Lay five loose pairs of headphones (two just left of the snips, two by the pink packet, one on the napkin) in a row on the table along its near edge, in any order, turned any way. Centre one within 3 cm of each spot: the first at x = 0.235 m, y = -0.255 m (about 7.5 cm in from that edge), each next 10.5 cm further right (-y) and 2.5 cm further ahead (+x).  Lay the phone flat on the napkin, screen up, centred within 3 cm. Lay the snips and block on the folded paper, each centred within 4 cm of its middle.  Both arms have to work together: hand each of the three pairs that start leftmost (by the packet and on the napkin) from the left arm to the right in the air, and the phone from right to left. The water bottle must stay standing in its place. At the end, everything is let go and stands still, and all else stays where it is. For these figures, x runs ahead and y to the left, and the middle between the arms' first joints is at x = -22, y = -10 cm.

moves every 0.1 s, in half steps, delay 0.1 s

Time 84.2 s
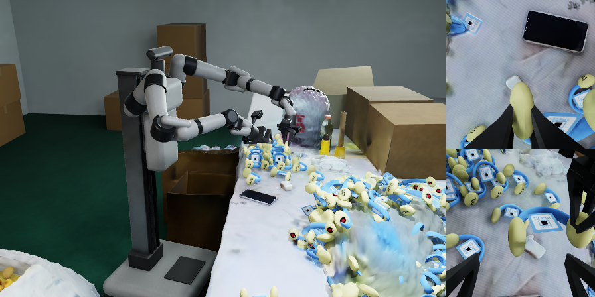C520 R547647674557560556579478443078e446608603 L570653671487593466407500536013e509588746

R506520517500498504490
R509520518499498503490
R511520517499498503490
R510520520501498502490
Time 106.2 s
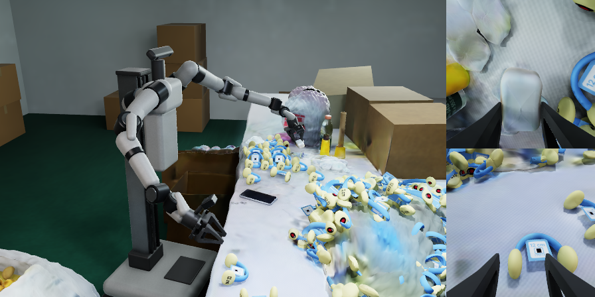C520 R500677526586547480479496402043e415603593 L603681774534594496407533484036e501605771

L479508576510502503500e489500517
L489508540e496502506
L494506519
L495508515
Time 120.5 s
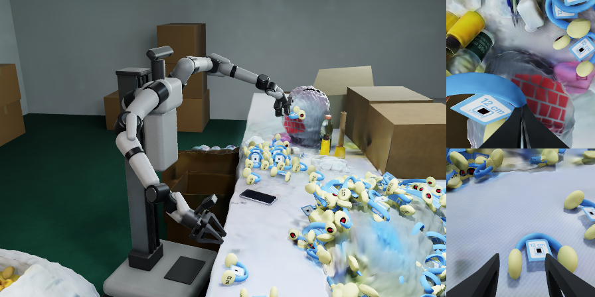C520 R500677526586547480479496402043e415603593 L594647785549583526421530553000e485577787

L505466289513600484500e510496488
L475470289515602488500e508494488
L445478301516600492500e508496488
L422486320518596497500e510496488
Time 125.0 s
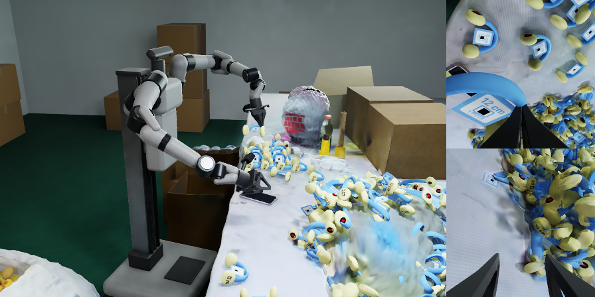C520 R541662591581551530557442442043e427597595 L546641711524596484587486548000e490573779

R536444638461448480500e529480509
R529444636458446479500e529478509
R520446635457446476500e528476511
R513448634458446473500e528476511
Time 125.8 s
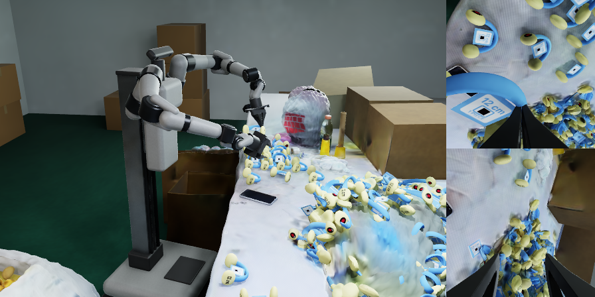C520 R547645643564556553544417534043e437588599 L546641711524596484587486548000e490573779

R477466611457448469500e523470517
R474470603458448468500e523470517
R470472598460450468500e521470518
R469474588461452470500e520470518
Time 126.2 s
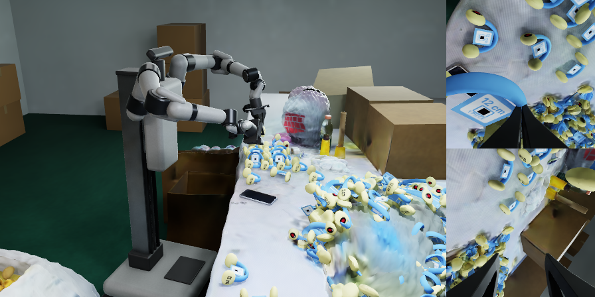C520 R542640664556560557508428569043e442583602 L546641711524596484587486548000e490573779

R467478583461452470500e520470518
R466482576464452471500e518470519
R464486571466454472500e516470520
R464488563466458472500e513472519
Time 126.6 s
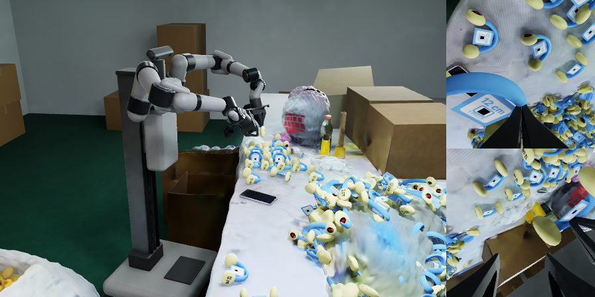C520 R536636680550565557470451582043e445577606 L546641711524596484587486548000e490573779

R465488556469460473500e511472517
R468490550471462474500e511474519
R470494545472466476500e511476517
R470494541475468479500e511478517
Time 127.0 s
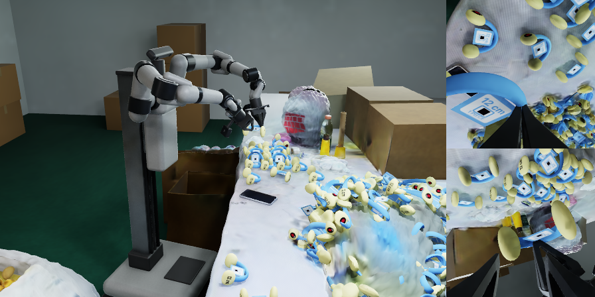C520 R529635690548568555441478578043e447572609 L546641711524596484587486548000e490573779

R473494536478470480500e508480516
R477496530479474484500e507482514
R477498525482478485500e507486512
R482498521485482488500e504488511
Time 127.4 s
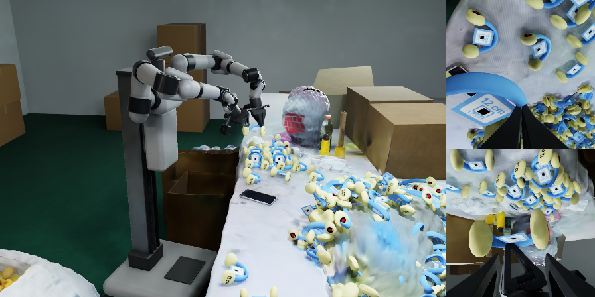C520 R525633696547570554426498567043e449569612 L546641711524596484587486548000e490573779

R485500516488486492500e503490509
R490500512491488493500e503492508
R491502510494492496500e502494506
R495500504e501496502
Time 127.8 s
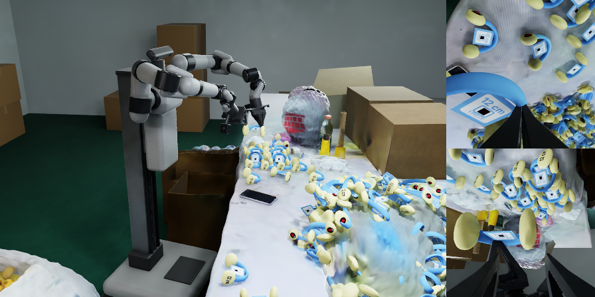C520 R523633699547571552421507561043e449567613 L546641711524596484587486548000e490573779

R497498503
hold
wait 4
R503518509501498502500
R509534518504496505500
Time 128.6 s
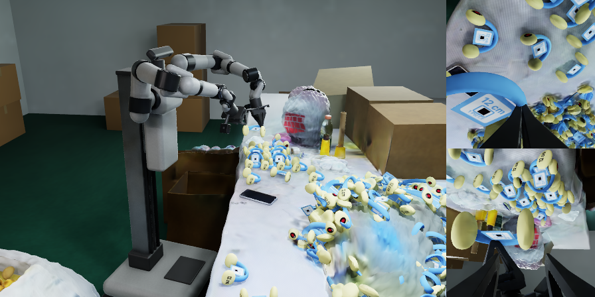C520 R522633700547571552420509559043e450567614 L546641711524596484587486548000e490573779

R512540521504498505500
R513538517
R509518514
R512514510
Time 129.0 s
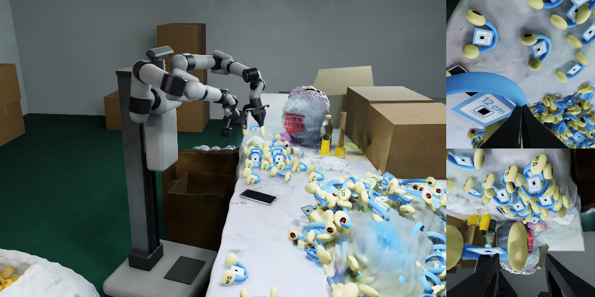C520 R523640704543572554418506557043e455571615 L546641711524596484587486548000e490573779

R515518507
R514518508
R511516507
R510512505
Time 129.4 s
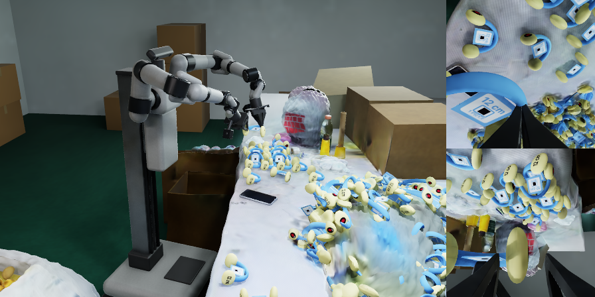C520 R525642706543572554418506557043e457573617 L546641711524596484587486548000e490573779

R510512503
R510510505
R512512504
R509510501
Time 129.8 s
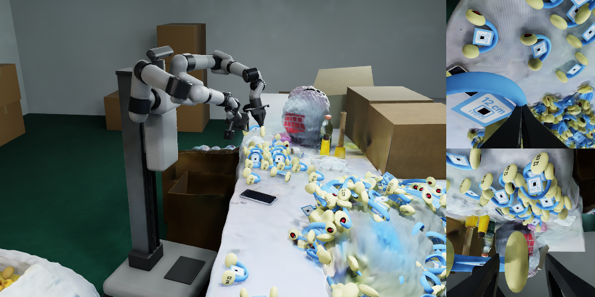C520 R526644707543572554418506557043e459574618 L546641711524596484587486548000e490573779

R506508500502502499495
R506506500500504500495
R508506499500504500490
R506504498502502499490
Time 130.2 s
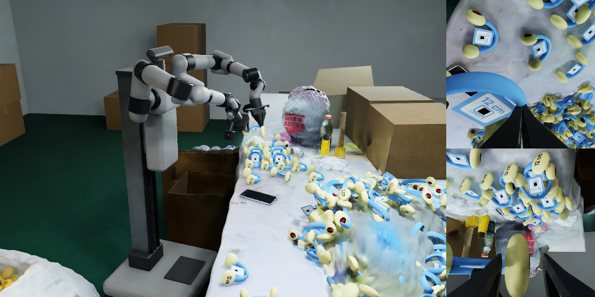C520 R526644708544572554418506557036e460575618 L546641711524596484587486548000e490573779

R506504498503502501490
R505504496501502502490
R505504496500504500490
R502502499502502499490
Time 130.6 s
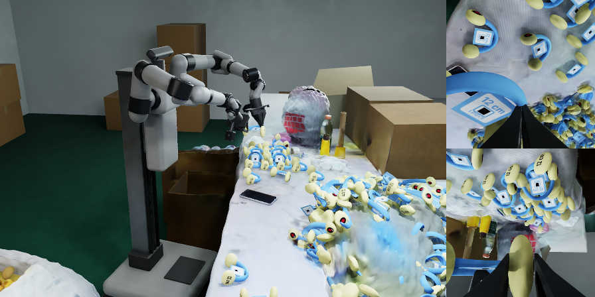C520 R527645707544572554419507558020e460575618 L546641711524596484587486548000e490573779

R500502500503500501491
R500500500501500502493
R498500501500500500493
R500500500500500500495
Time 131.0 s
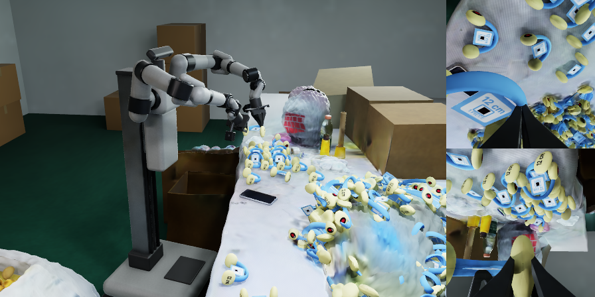C520 R527645707544572554419506558013e460575618 L546641711524596484587486548000e490573779

R500500500500500500495
R499500498500500500505
hold
hold
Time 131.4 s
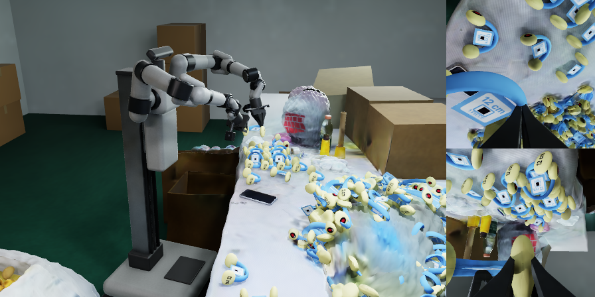C520 R527645707544572554419506558013e460575618 L546641711524596484587486548000e490573779

hold
L500500500500500500540
L500500500500500500540
L500500500500500500531
L500500500500500500511
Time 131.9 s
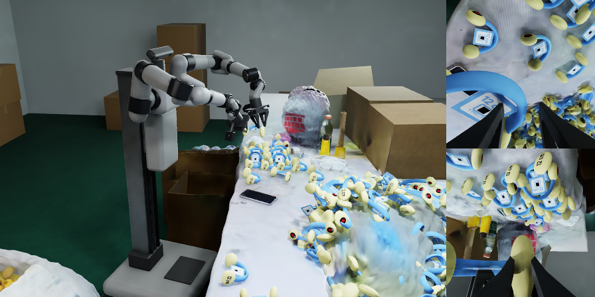C520 R527645707544572554419506558013e460575618 L546641711524596484587486548037e490573779

hold
hold
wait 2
L495482504
L490464508
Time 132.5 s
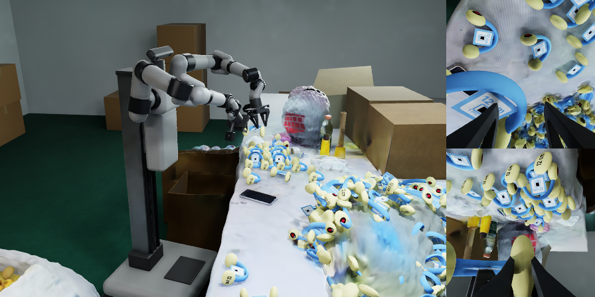C520 R527645707544572554419506558013e460575618 L546641711524596484587486548043e490573779

L483438513
L486420520
L489430517499498498540
L490448514499500498540
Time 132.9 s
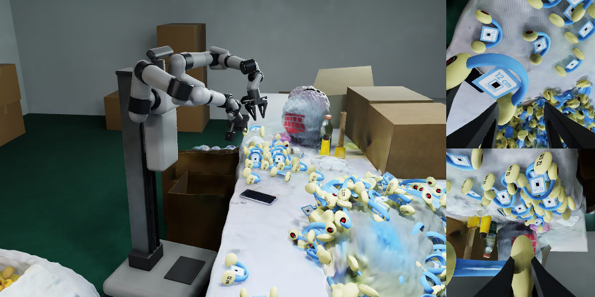C520 R527645707544572554419506558013e460575618 L543629712524596483587487547050e487568780

L493476511500500500533
L499492509502498499513
L500500506502498499505
L500502506
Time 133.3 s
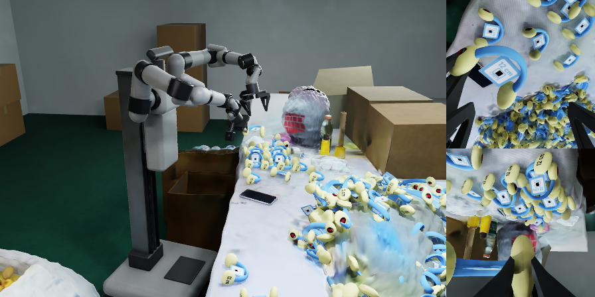C520 R527645707544572554419506558013e460575618 L542624713524596482587487547089e485566781

L502500506
L502500506
L500502506
L501500504
hold
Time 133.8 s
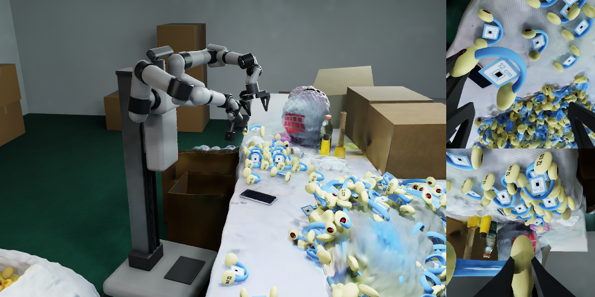C520 R527645707544572554419506558013e460575618 L542625713524596483587487547089e484566781

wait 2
R514498493502506499500e500502500
R551496466506524498500e498508494
R601494422509548497500e495516487
R645492363511574496500e490522480
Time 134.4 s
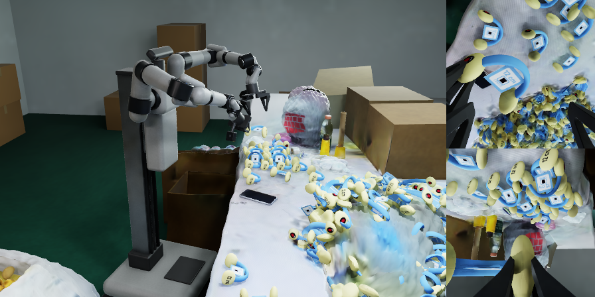C520 R533644704549570552425504566013e460576617 L542625713524596483587487547089e484566781

R662498303515594499500e487528475
R652512247516608503500e483532472
R621532193516622509500e480536469
R556530300509576507500e486524480
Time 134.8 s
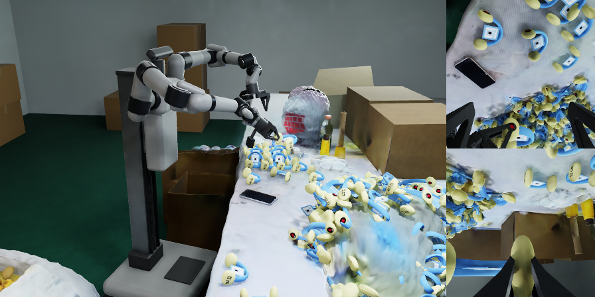C520 R564643662574566516484495599013e458581613 L542624713524596483587487547089e484566781

R520542284510578511500e484524480
R491560222517606517500e483532478
R486546273509580514500e485524482
R431566269510580520500e479522478
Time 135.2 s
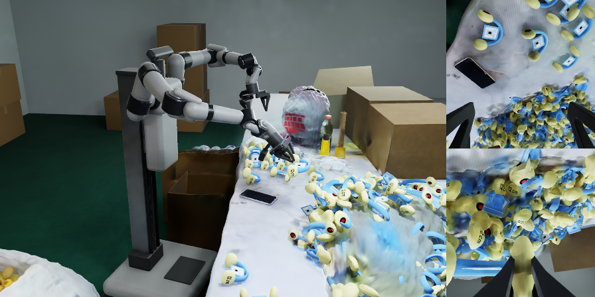C520 R570650612566571475547487587013e455587609 L542624713524596483587487547089e484566781

R393580269520600525500e482530481
R344594234522616530500e479534478
R380566333513568523500e481520484
R386558389514556520500e485518488
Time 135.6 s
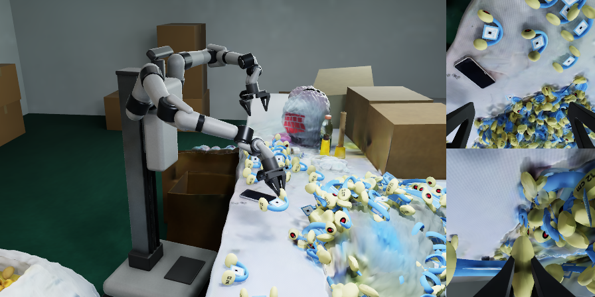C520 R547665566528584453592491539013e451591605 L542624713524596483587487547089e484566781

R383556413520562518500e491518493
R373548404516562520500e488514490
R403536434510540515500e488512492
R459520481505514507500e494506496
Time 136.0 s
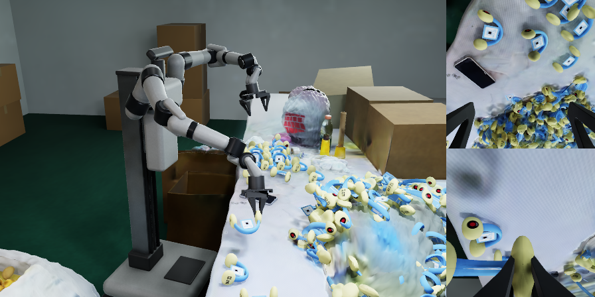C520 R526674548501590457600500501013e449594603 L542624713524596483587487547089e484566781

R496504506
R503500508
hold
hold
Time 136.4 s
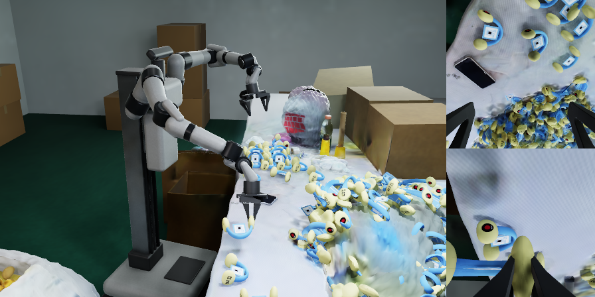C520 R522676547498591458600501497013e448595603 L542624713524596483587487547089e484566781

hold
R500524500
R500546500499500503500
R501564502
R498570507
R500548506
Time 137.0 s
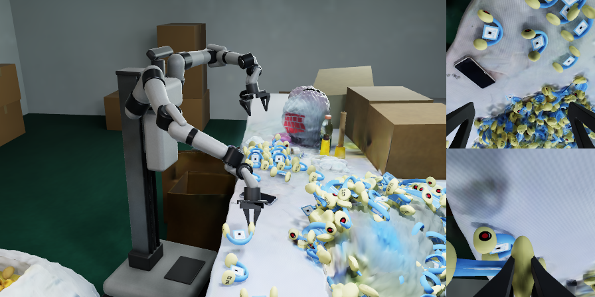C520 R522683546496590457600502496013e451599604 L542624713524596483587487547089e484566781

R501536504
R503532501
R503530501
R500528504
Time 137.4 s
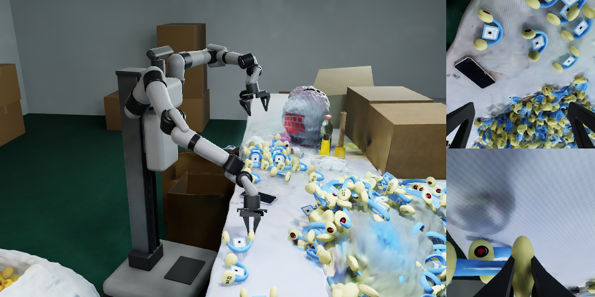C520 R523689545496590457600502496013e454603606 L542624713524596483587487547089e484566781

R500524506
R501520504
R501518504
R500520504
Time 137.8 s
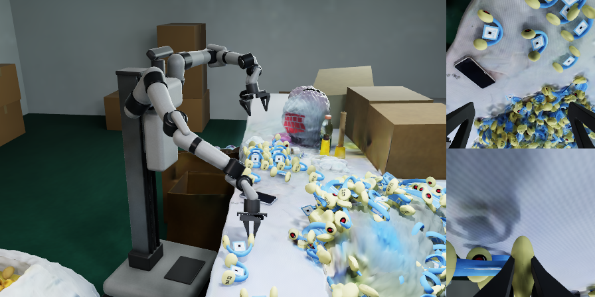C520 R523693545496590457600502496013e455606608 L542624713524596483587487547089e484566781

R500518504
R500518504
R499516503
R499514503
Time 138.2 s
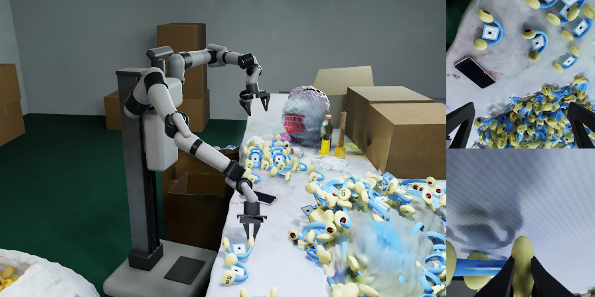C520 R523695545496590457600502496013e457607609 L542624713524596483587487547089e484566781

R500512504
R500510504
R500508504
R500506504
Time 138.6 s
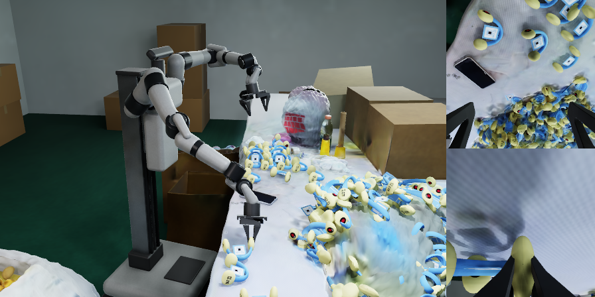C520 R523696545496590457600502496013e457608609 L542624713524596483587487547089e484566781

R499506503
R499506503
R499506503
hold
hold
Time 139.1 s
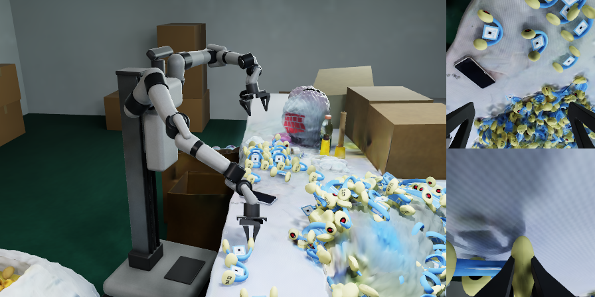C520 R522697545496590458600502496013e457608609 L542624713524596483587487547089e484566781

hold
R500500500501500502531
R500500500501500502531
R499500503501500502520
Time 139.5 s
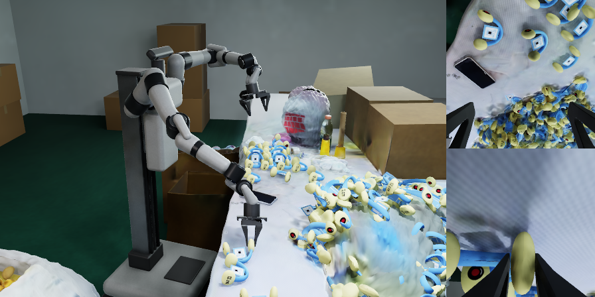C520 R523697545497591458600502497032e458608609 L542624713524596483587487547089e484566781

hold
hold
hold
hold
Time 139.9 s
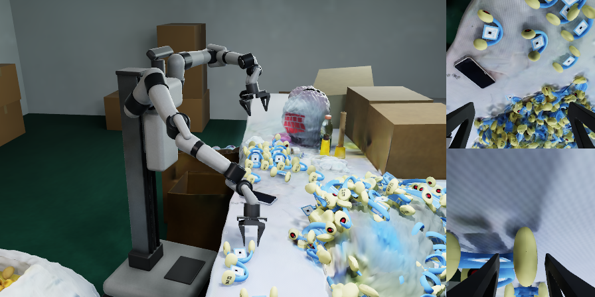C520 R523697546496591458600503497043e457608609 L542624713524596483587487547089e484566781

R501474502
R500450506
R504414500
R505386492494504496500
R503400490494504496540
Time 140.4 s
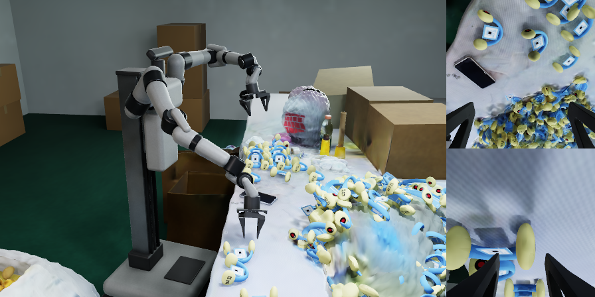C520 R523689550495591460600504498043e454602607 L542624713524596483587487547089e484566781

R500426494497502499540
R495462493498502501532
R494490496498502501513
R496502500500502500505
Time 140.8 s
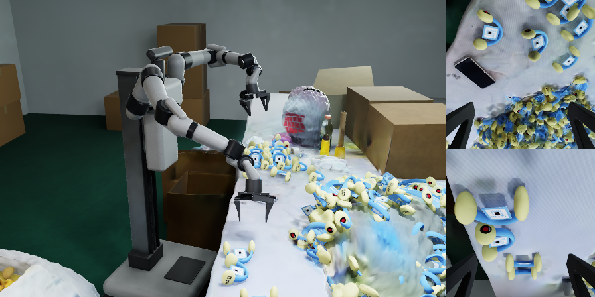C520 R524676549497591458600502498087e449594604 L542624713524596483587487547089e484566781

hold
R497500497
R497500497
hold
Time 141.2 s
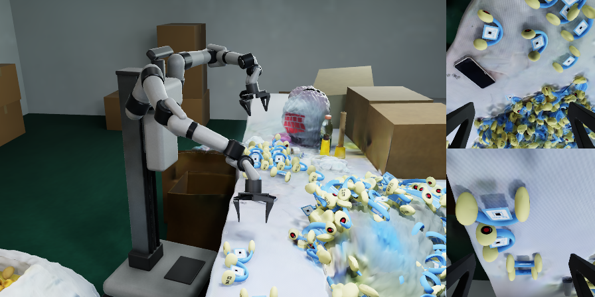C520 R524676549497591458600502497089e449594604 L542624713524596483587487547089e484566781

hold
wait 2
R507504514498494501500e503500501
R533510554496482501500e507502506
R569516611494464502500e515504512
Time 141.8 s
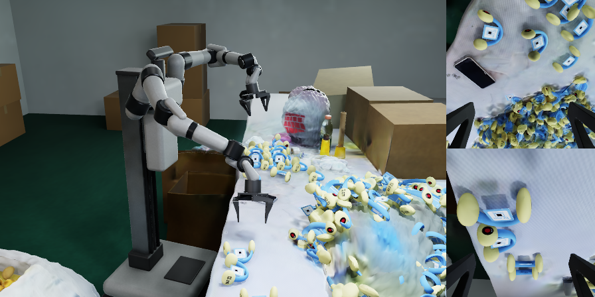C520 R523677551496590457600504499089e449594604 L542624713524596483587487547089e484566781

R594520672494448500500e524506519
R600526730497434499500e530504523
R578528763499428498500e531502527
R544524774500426496500e529500527
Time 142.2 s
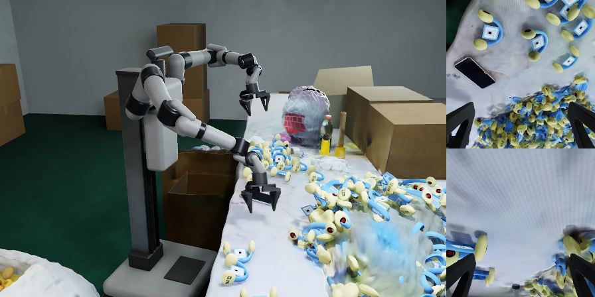C520 R537684587509589456594507534089e452595607 L542624713524596483587487547089e484566781

R508522774504428494500e527500526
R479514755509436495500e524500525
R460506713509446495500e521498522
R457500661507458495500e515496518
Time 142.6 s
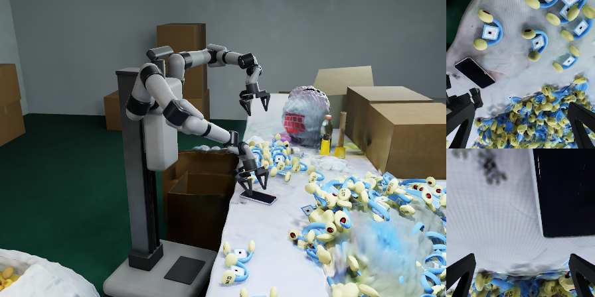C520 R535690640529591469568504573089e457596612 L542624713524596483587487547089e484566781

R472496596505474496500e510496511
R496492536503488497500e504496505
R511490507
R511492500
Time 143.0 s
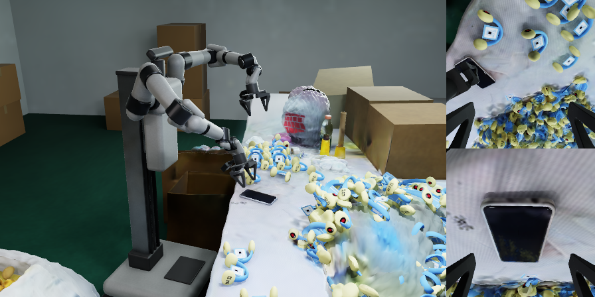C520 R529691658533591477555501583089e459596614 L542624713524596483587487547089e484566781

R510494498
R510494498
R510494498
R506496500
R504496500
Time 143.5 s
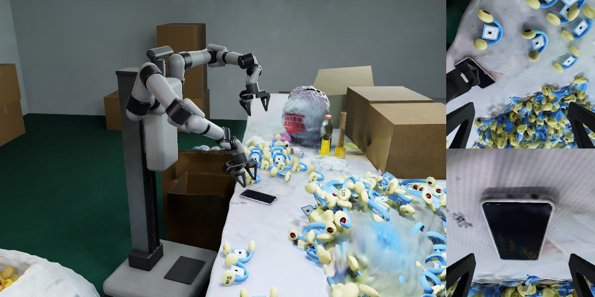C520 R530690657534591477555500583089e459595614 L542624713524596483587487547089e484566781

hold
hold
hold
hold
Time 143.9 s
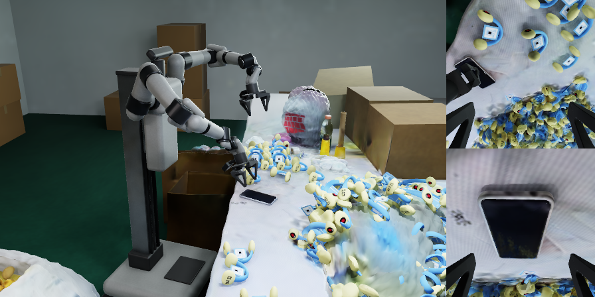C520 R530690657535591477555500584089e459596614 L542624713524596483587487547089e484566781

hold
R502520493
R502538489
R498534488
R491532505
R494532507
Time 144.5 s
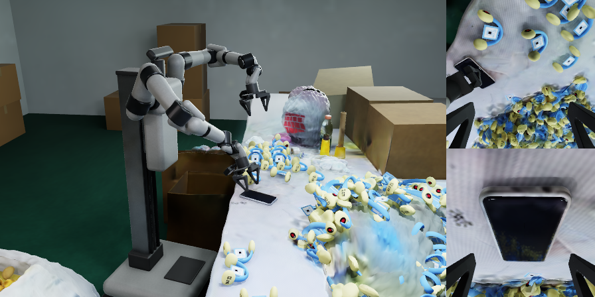C520 R532693654536590476556500583089e459597614 L542624713524596483587487547089e484566781

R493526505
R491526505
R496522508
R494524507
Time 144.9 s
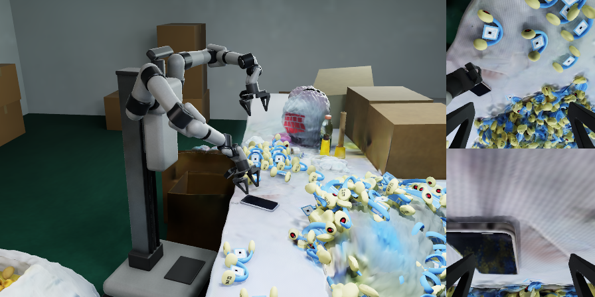C520 R532697653536590476555500583089e460600615 L542624713524596483587487547089e484566781

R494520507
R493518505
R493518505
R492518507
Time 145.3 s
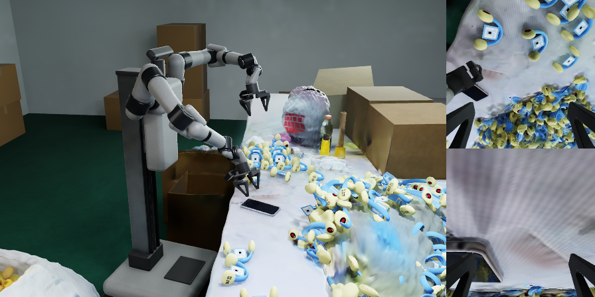C520 R533700653536590476555500583089e460602615 L542624713524596483587487547089e484566781

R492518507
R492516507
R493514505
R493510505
